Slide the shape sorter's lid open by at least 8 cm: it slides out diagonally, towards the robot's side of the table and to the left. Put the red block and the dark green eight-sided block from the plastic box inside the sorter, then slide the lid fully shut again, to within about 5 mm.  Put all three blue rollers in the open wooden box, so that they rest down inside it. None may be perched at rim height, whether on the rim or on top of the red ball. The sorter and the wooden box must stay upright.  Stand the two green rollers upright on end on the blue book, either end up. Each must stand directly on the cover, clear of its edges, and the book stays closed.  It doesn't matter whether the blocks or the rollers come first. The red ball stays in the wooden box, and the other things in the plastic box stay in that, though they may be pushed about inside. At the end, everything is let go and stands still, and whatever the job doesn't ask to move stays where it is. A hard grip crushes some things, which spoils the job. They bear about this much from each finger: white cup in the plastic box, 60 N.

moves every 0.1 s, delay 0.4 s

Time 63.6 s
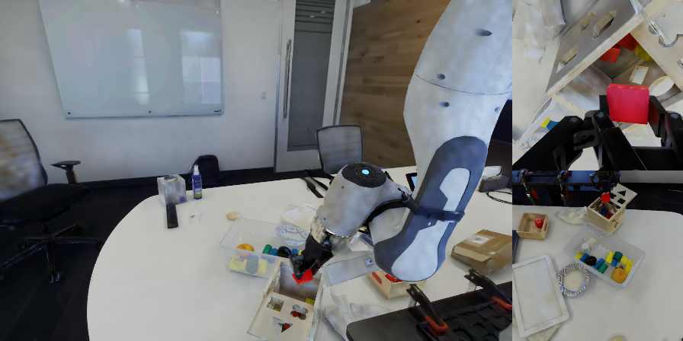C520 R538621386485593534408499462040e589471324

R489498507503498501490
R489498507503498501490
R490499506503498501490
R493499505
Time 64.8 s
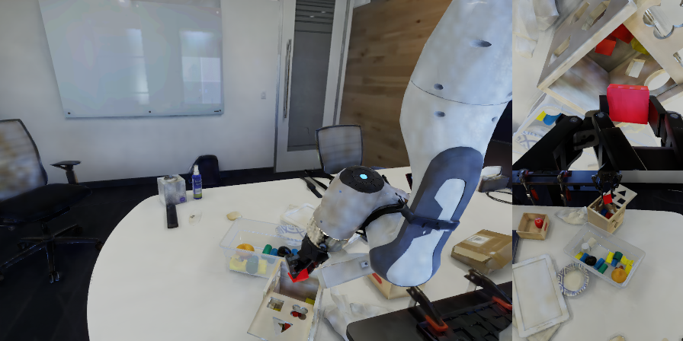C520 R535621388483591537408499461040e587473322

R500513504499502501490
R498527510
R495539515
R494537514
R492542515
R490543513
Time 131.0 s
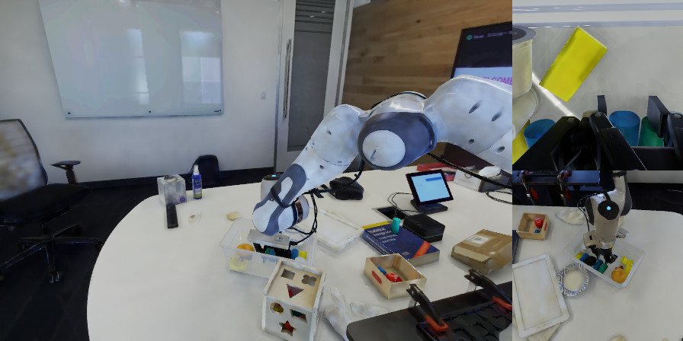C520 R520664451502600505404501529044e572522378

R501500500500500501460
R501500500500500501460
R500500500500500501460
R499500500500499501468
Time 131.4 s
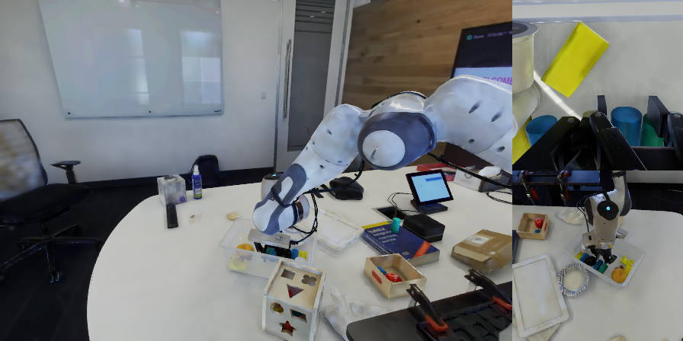C520 R521664451503600505405501530044e573521378

R499500500500499501472
R498501500500499501472
R498501500500499501472
R498501500
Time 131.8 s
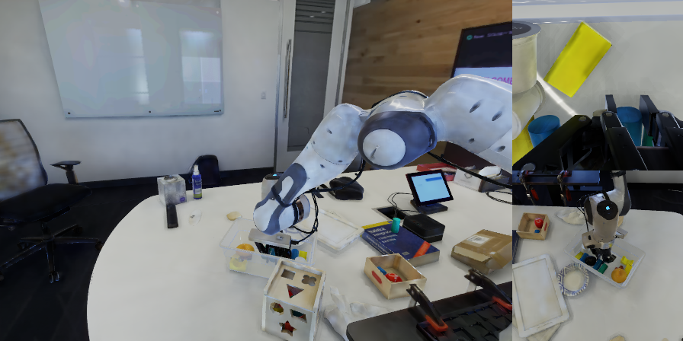C520 R521664451503600505405501530028e573521378

hold
hold
hold
R498500495
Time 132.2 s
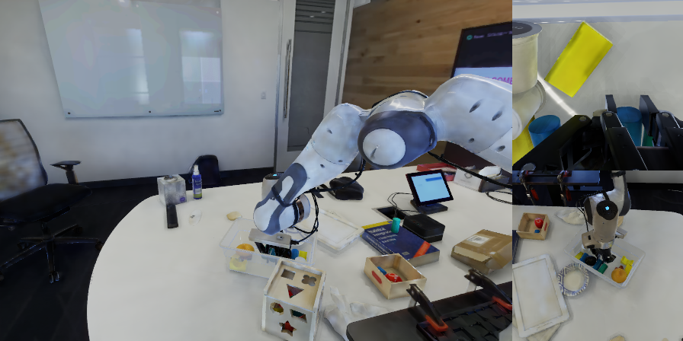C520 R521664451502600505405501530028e573521378

R497500489
R496500485
R496499482
R497499485
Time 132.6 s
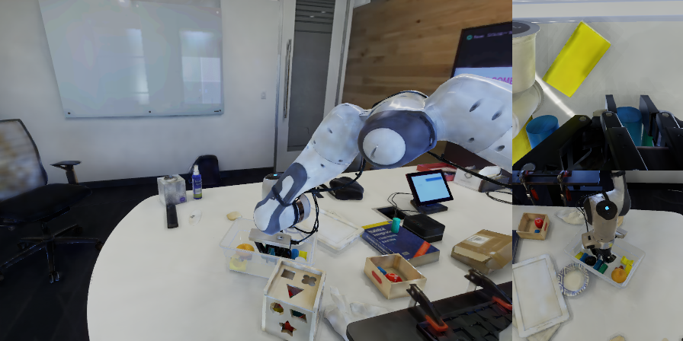C520 R521664451502600505404500529028e573521378

R499499490
R500499495
R501499498501502499516
R501499500501502499516
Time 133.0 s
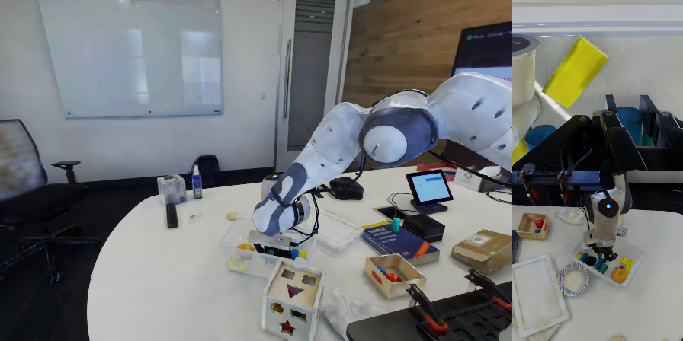C520 R519664447501600504404500528028e573520377

R501499500501502499516
R501499500501502499509
hold
R501500501
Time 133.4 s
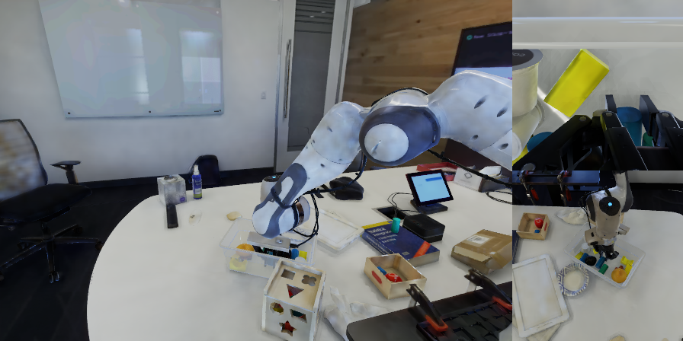C520 R519664446501600504404500528035e572519376

hold
hold
hold
hold
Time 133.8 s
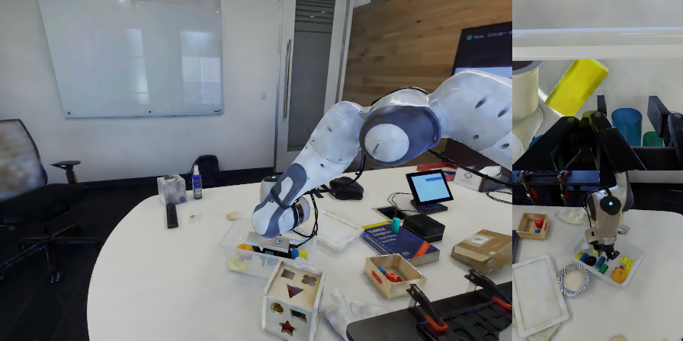C520 R519664445502600505404500529045e572519376

hold
R501501504
R502502507
R503502509
R502502510
R502503511
R501503511
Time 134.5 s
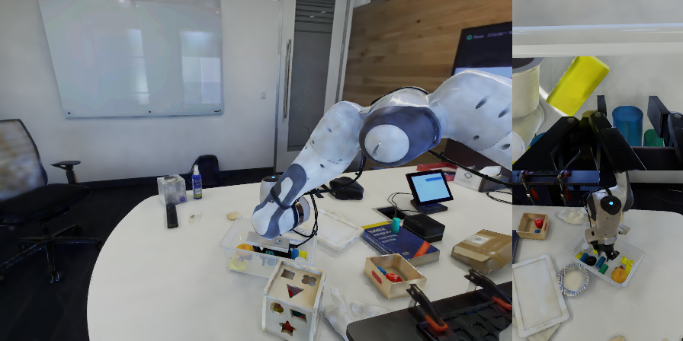C520 R520663446502600505405500530045e572519375

R500504510
R498504508
R496504506
R495504505
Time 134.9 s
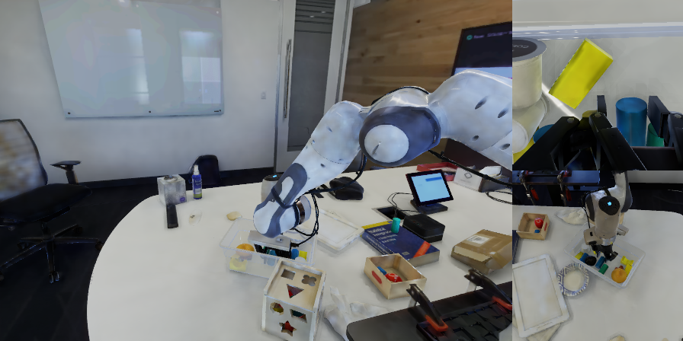C520 R521663448503600506405501531045e572519376

R495504505
R496504504
R497505503
R498504501
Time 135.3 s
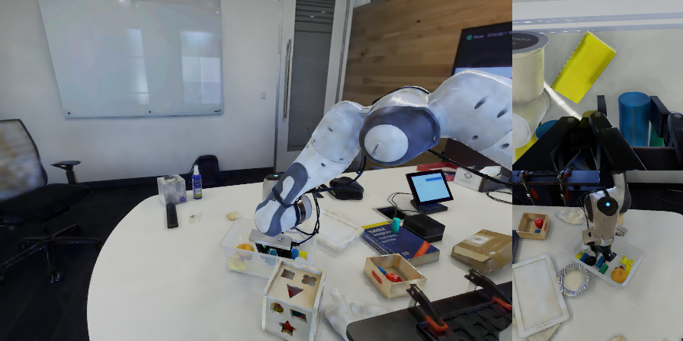C520 R522663449502600506405500531045e572519376

R498503500
R498501498
R499500498
R500499498
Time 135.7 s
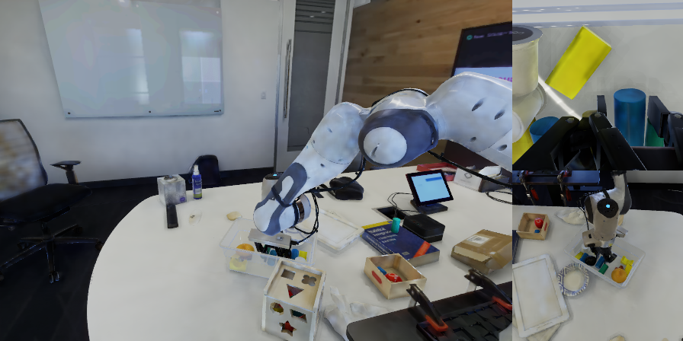C520 R521664450502600505405501530045e572520377

hold
R501498499
R501498500
R501498500
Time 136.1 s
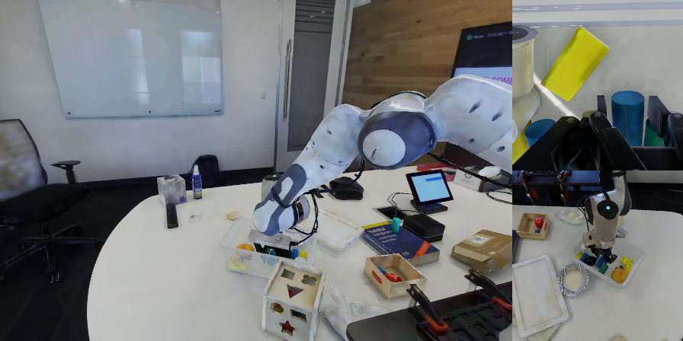C520 R520664450502600505404500529045e572521378

R501498500
R501498499
R501498499
R501498499
hold
hold
hold
hold
hold
R502500499
R502500498
R502500498
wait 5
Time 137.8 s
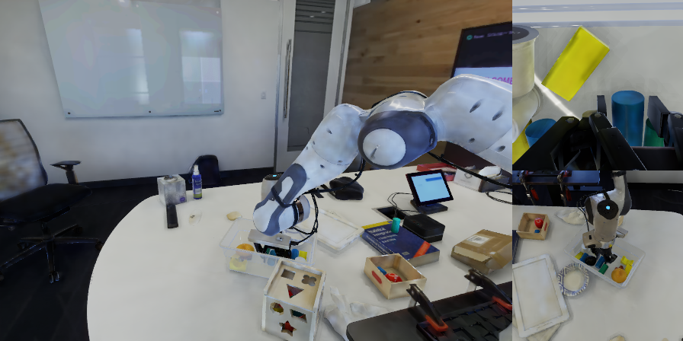C520 R521664450502600505404501529045e573521378

hold
hold
R500501501501500500460
R500500501501500500460
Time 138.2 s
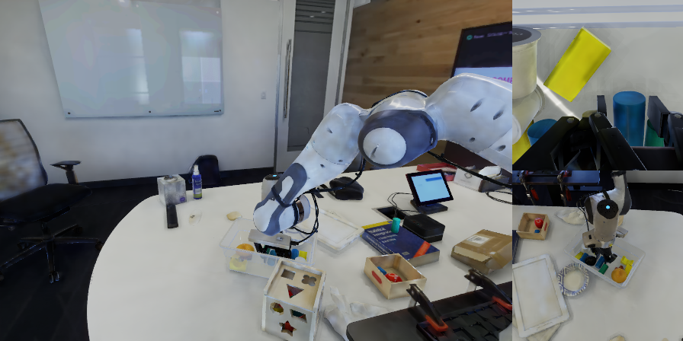C520 R521664450502600505404501529045e573521377

R499500501501500500460
R499500501501500500468
R499500501501500500472
R499500501501500500472
R499500501501500500472
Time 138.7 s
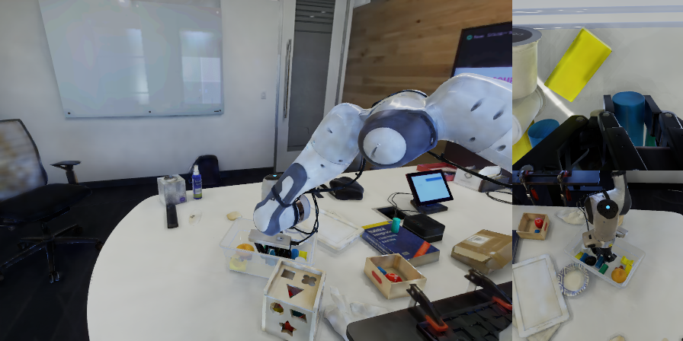C520 R521664450502600505404501529029e573521377

hold
hold
hold
hold
R503492500
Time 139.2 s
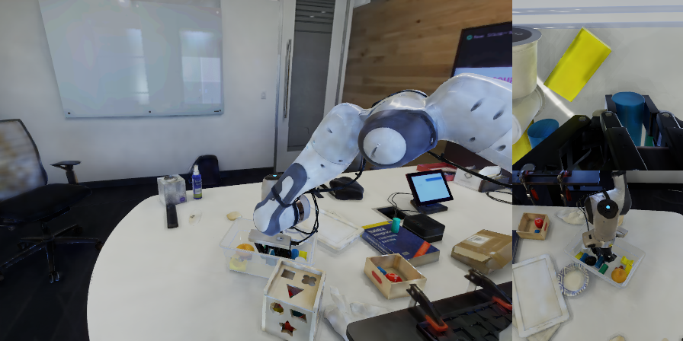C520 R520664450502600505404501529029e573521377

R504484498
R504460498
R504438498
R518428494
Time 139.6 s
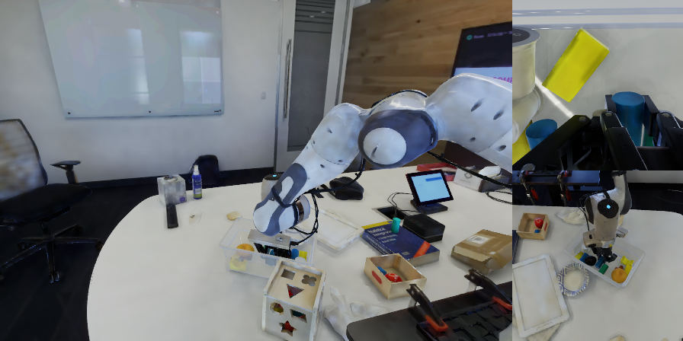C520 R520664450502600505404500529029e573519377

R534426488
R547441482497501498490
R554455479496500498490
R555466479497499499490
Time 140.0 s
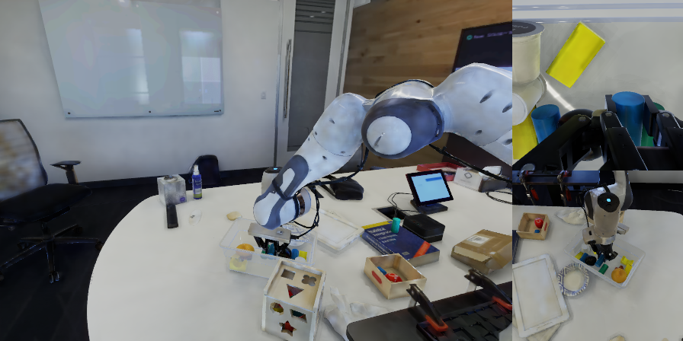C520 R520652451501600508404498529029e574511375

R542477483498498499490
R540480485499497500490
R540482487499497500490
R544481489
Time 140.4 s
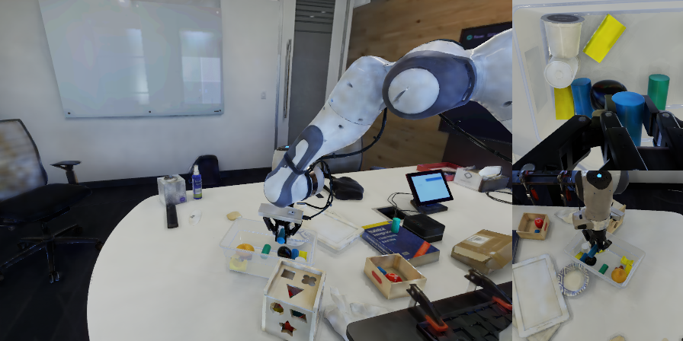C520 R532637448502600506405500532029e579496371

R536483493
R537485493497498503490
R539488493494498505490
R544490492492498507490
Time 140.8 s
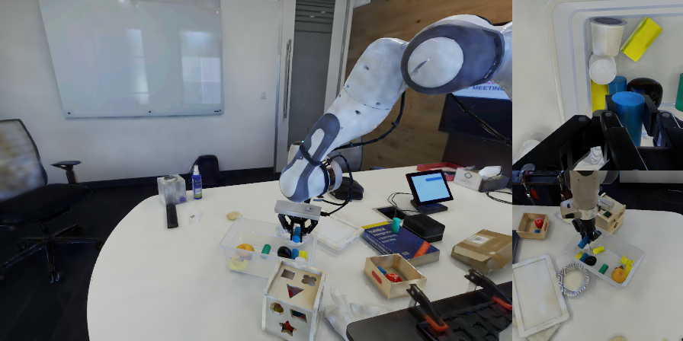C520 R544633444503600505405501531029e585487370

R534491494493498507490
R533493494494499508490
R532495492493499508490
R535498490493499509490
